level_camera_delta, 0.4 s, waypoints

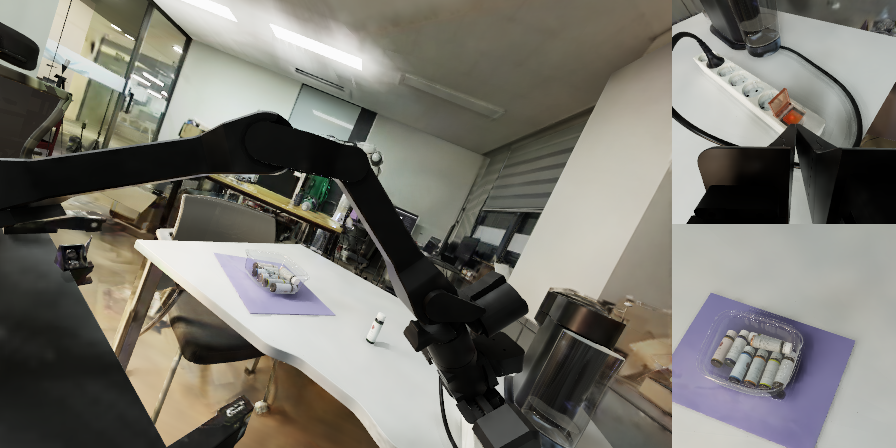R 330 217 382, 75 61 25, 24 11 -97, 0. Camera 305, 4 9 99, 92 -39 0

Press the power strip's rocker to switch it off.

R516513511500500500500
